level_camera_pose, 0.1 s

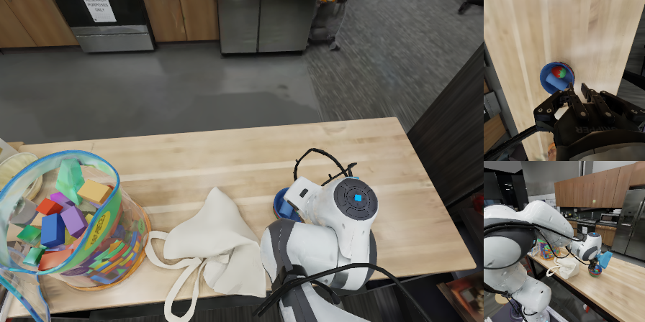R 168 703 244, -2 97 24, 7 24 -97, 27. Camera 826, 0 85 53, 100 0 0
R542676311498597524507524403027

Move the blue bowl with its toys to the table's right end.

R541678312499597524507524403026
